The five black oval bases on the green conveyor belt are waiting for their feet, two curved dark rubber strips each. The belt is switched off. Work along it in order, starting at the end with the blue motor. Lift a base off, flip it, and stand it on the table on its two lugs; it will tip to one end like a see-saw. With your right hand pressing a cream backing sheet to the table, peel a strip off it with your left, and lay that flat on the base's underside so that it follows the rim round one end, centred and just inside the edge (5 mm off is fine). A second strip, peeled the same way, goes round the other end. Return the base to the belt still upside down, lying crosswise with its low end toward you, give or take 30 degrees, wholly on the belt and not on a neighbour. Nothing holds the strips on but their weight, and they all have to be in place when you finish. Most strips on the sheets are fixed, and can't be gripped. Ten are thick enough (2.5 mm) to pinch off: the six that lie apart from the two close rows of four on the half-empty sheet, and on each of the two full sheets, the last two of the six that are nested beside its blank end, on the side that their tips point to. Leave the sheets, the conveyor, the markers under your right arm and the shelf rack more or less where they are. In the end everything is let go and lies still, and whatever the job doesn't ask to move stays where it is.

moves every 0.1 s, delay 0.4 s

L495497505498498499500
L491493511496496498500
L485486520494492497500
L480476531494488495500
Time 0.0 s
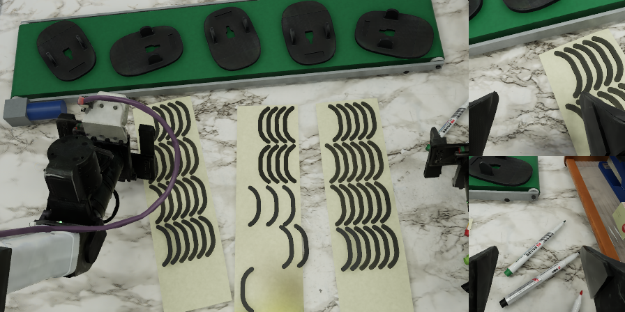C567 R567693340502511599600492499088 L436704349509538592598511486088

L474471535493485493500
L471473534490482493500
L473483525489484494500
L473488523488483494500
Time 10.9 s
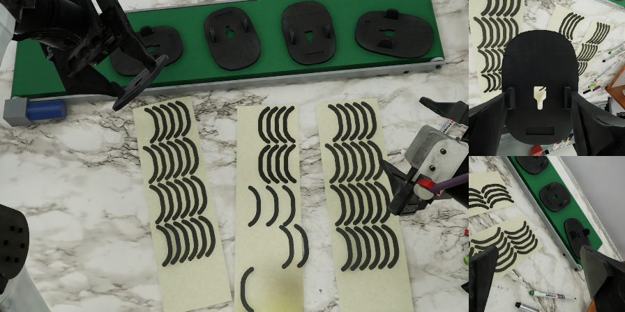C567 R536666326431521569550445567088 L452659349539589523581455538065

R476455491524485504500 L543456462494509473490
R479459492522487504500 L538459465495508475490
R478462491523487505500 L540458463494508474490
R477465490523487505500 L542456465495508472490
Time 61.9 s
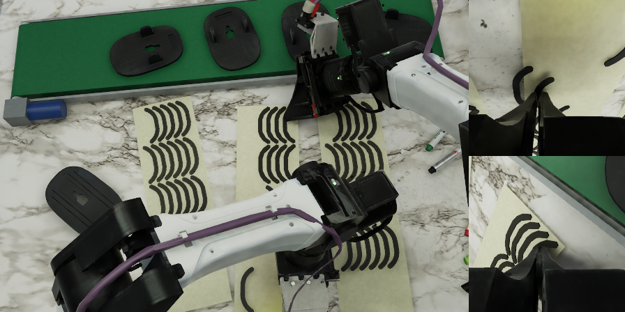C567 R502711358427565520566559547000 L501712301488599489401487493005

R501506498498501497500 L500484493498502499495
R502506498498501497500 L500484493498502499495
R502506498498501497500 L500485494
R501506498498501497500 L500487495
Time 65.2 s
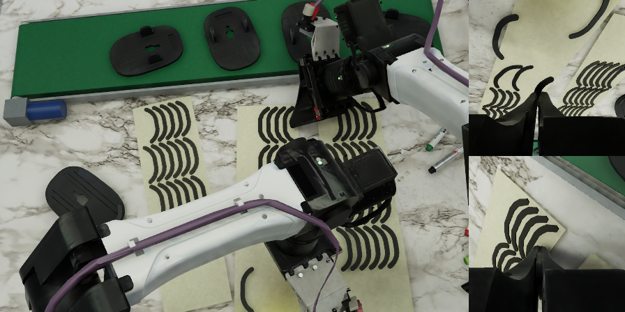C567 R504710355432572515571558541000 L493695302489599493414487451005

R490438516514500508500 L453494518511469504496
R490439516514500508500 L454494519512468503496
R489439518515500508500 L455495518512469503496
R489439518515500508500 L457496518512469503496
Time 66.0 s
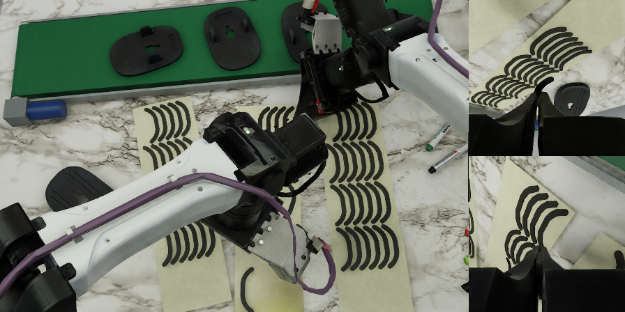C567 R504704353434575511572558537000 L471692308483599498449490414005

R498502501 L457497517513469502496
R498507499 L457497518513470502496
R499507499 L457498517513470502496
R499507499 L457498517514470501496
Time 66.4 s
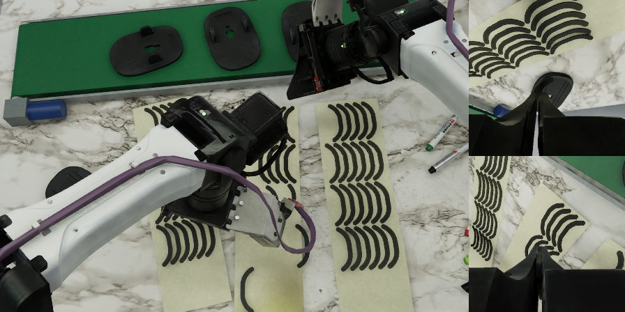C567 R503690357431569520569556545000 L460691312482598501475497403005

R500508499 L457497517514470501496
R500508499 L457497518514470501496
R500508499 L457497518514470501496
R501509499 L457499518514470501496
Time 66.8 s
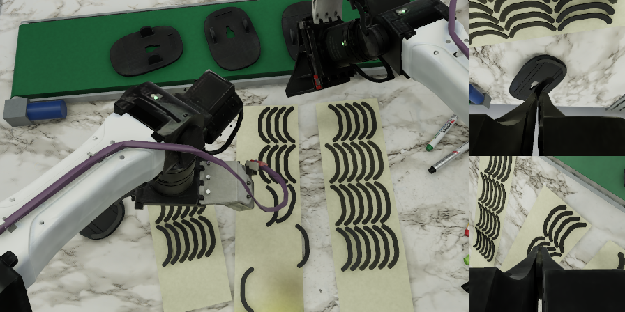C567 R502689358430568521569557545000 L448690316481598504503505400005

R501508499 L456499517513470501496
R501507499 L457499517514470501496
R501505499 L457501518514471500496
R501502499 L458503518514473500496
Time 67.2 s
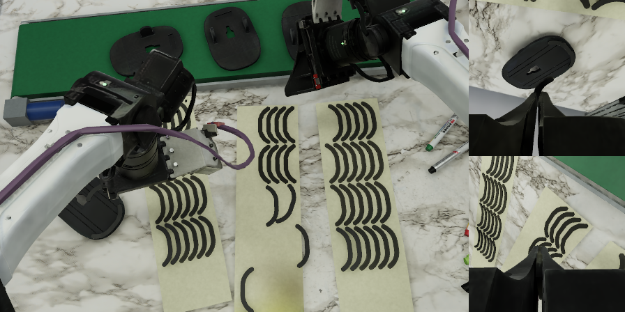C567 R502688358429568521568557545000 L437689320480598509530514406005

L468504515511480501496
L475510514509485501496
L481514512508489502496
L482518511507490502496
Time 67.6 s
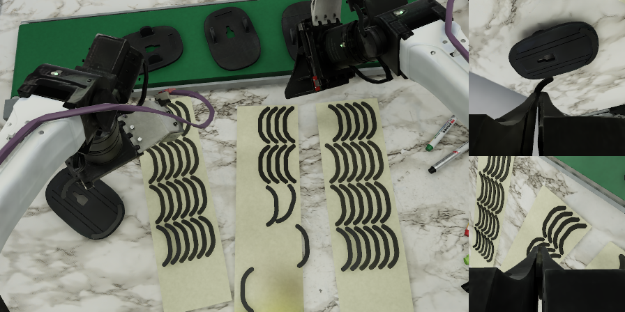C567 R502690358430568520568558545000 L426689324479597512555522419005

L482517511506491502496
L485513511505492502496
L488513511504494502496
L489515508503495503496
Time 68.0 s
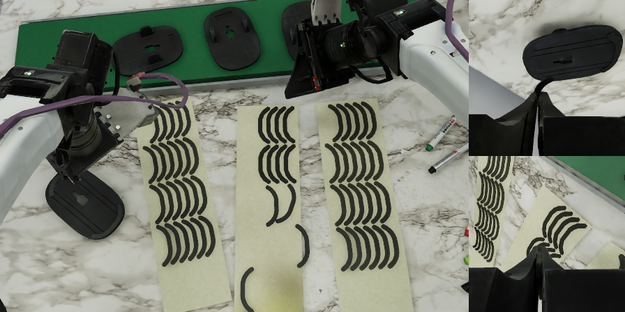C567 R502690358430568520568558545000 L420692326479597515565525428005

L490517507501496503496
L489519506501496503496
L488518507501496503496
L488517506501496503496
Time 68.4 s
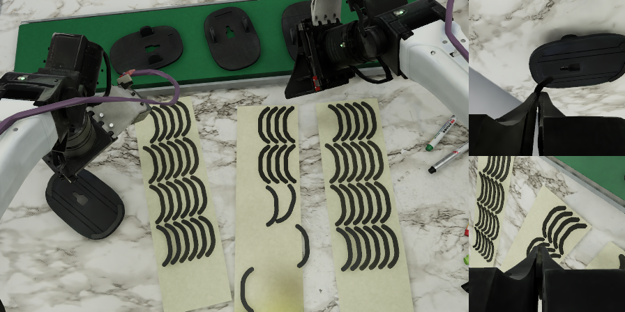C567 R502690358430568520568558545000 L418694328479596518567528431005

L489513505501496503496
L490511505501497503496
L491509504501497503496
L491509504500497503496
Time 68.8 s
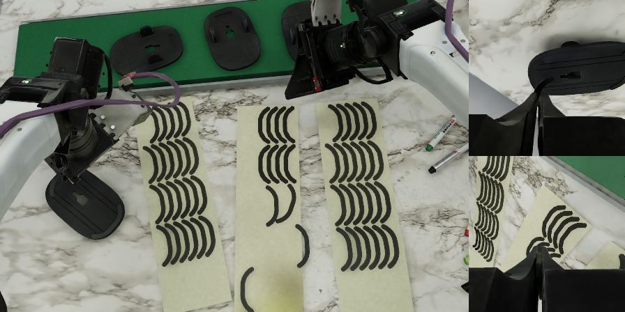C567 R502690358430568520569558545000 L417697329479596518568528432005

L491508503500497503496
L490508503500497503496
L491507502500497503496
L494504502500498502496
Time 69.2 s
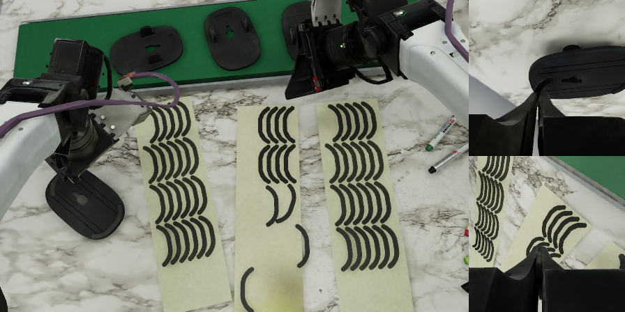C567 R502690358430568519569558545000 L417697329479596518568528432005

L497502501
hold
hold
hold
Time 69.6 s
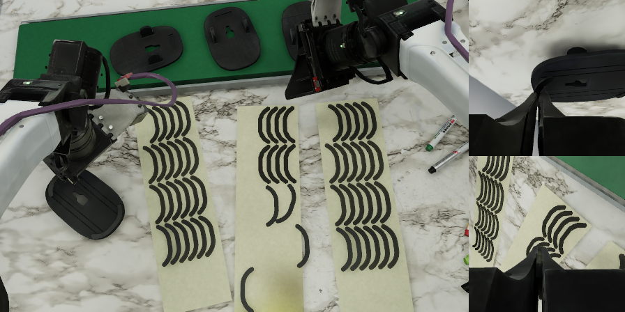C567 R502690358430568519569558545000 L415699330477596517569529434005

hold
hold
L499500498501499500496
L498501498501498500496
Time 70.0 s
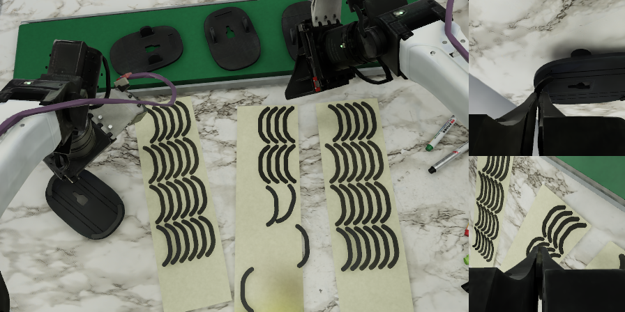C567 R502690358430568519569558545000 L415700330476595518569530434005

L497503497502497500496
L496502499503497500496
L496502501503497500496
L497501503503498500496
L498500505503499500496
L499501504
L499501503
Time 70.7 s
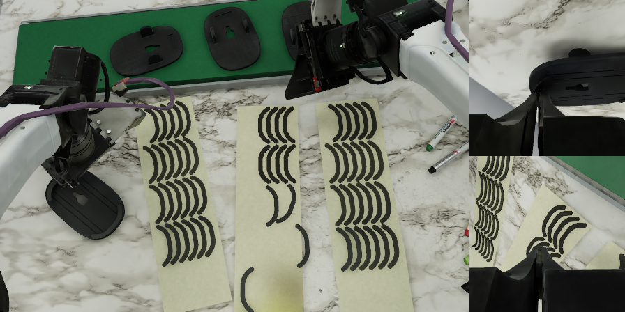C567 R502690357430568519569558545000 L414702329475596516570529435005

L499502503
L499501503
L499501502
hold
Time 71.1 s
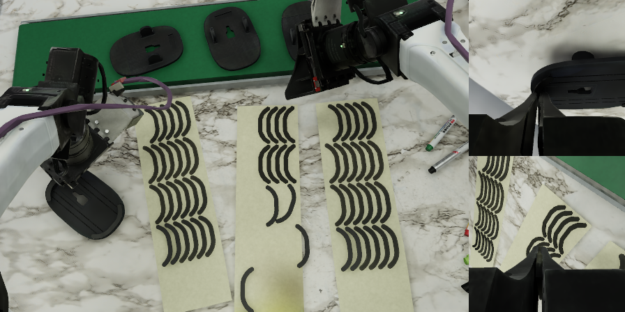C567 R502690357430568519569558545000 L413703329475595517571530437005

hold
hold
hold
L500500501501501500514
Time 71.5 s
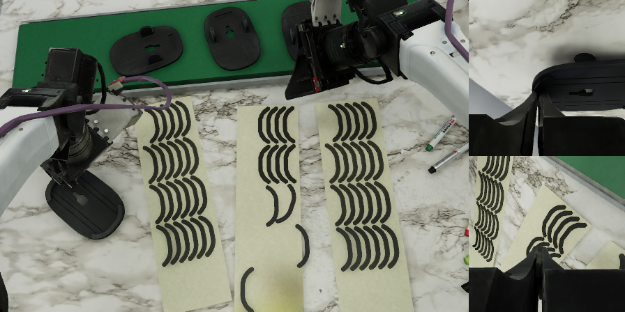C567 R502691357430568519569558545000 L413703330475595518572531437005

L500500501500501500505
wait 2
L500496502502500500500
L500493502
L500488503505500500500
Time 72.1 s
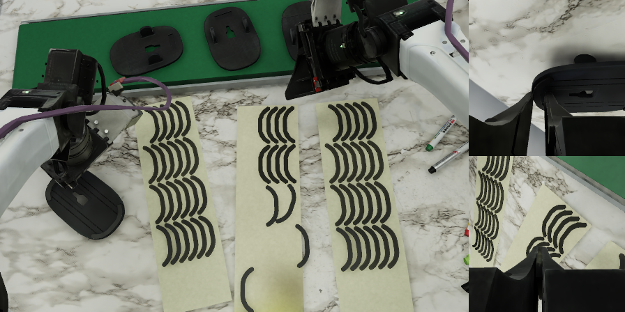C567 R502691357430569519569558545000 L413703330475595518572531437012

L501483504507500499500
L501474503506500500500
L501466502504500500500
L502458500501497500500
L504451498500495499500
L506457494502488498500
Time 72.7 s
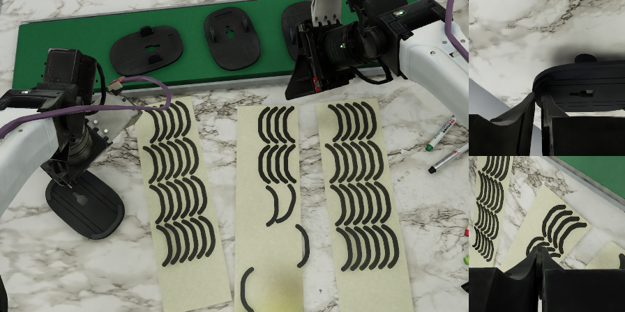C567 R502691357430569519569558545000 L413702330475595520572532438009

L508469486503481498500
L510481482505476497500
L511486483508474497500
L512487487511473496500
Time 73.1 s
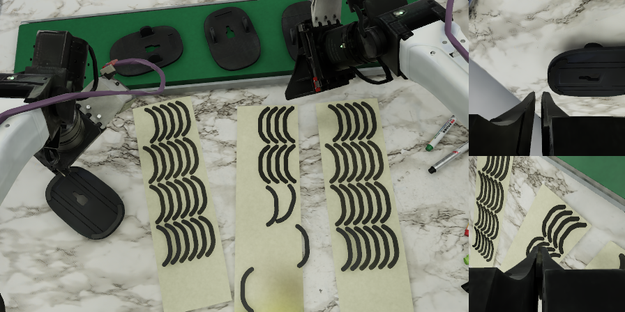C567 R502691357430569519569558545000 L413693332475594522573533440009

L513489488513472496500
L513493487512472496500
L512497485511472496500
L512498487512472496500
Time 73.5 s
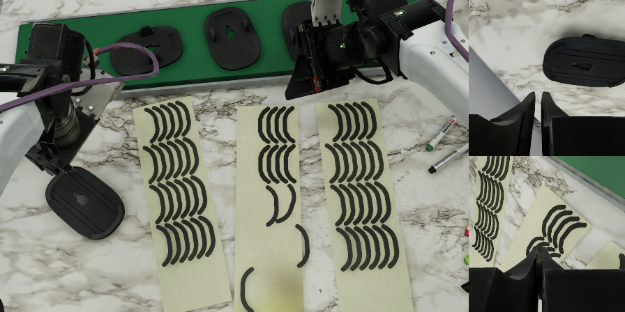C567 R502691357430569519569558545000 L414690329473594519584533457009

L512498488513472496500
L512496490514472496500
L512496492515472496500
L512496494516471496500
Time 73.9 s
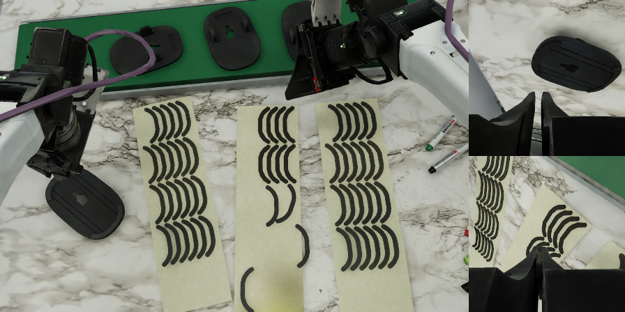C567 R502691357430569519569558545000 L416689326471593521593533483009

L512497494516471496500
L512497494516472496500
L511497495517472496500
L510497495517472496500
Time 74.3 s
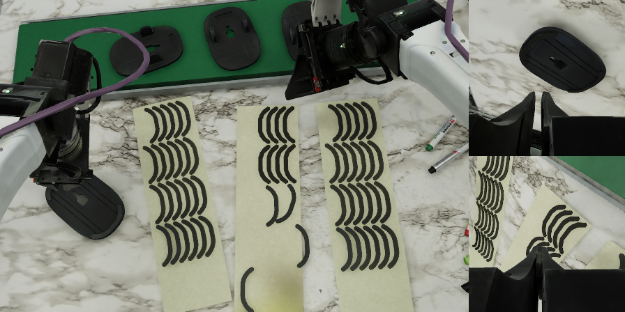C567 R502691357430569519569558545000 L419690323468592521595530510009

L510497495517472496500
L510498496517472496500
L510499495517472496500
L509503495517473496500
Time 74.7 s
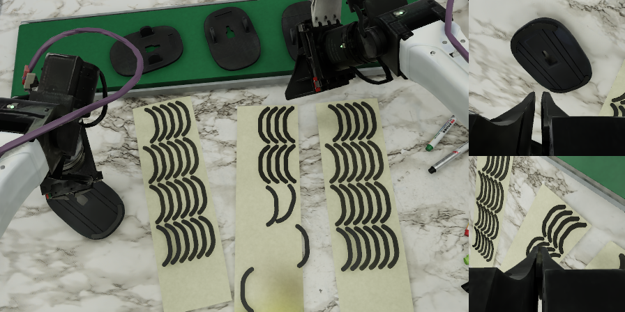C567 R502691357430569519569558545000 L421691320466591523590524536009

L509506495517474496500
L506512498515479497500
L505514501512484498500
L503514504510489499500
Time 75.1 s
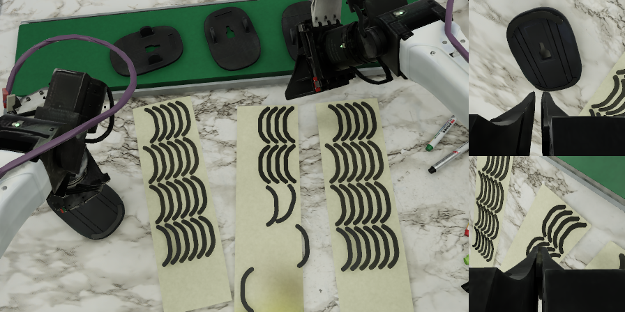C567 R502691357430569519569558545000 L424692318463590525579515560009

L503511506508493499500
L503506506507495500500
L502505506506497500500
L502505505504498501500
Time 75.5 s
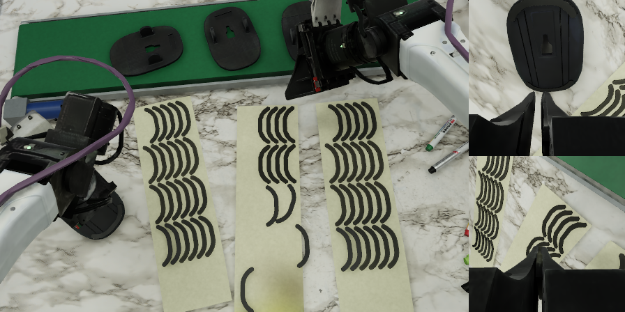C567 R502691357430569519569558545000 L425697315461588526566507574009

L501507503503499501500
L501508503
L501509502
L501507502
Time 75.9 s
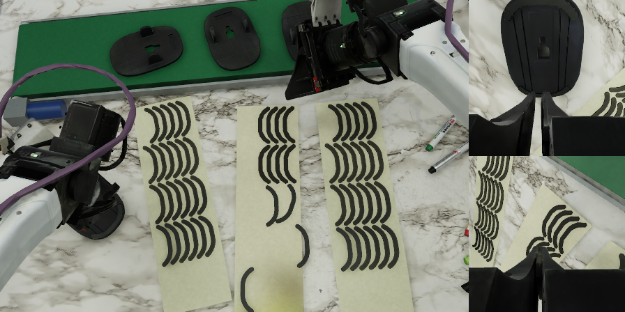C567 R502691357430569519569558545000 L426700316461588528563503578009

L501504502
L501502502
hold
hold
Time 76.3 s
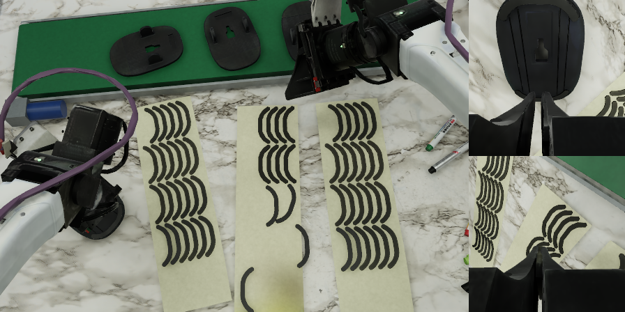C567 R502691357430569519569558545000 L426703316462588529563502578009

hold
hold
hold
hold
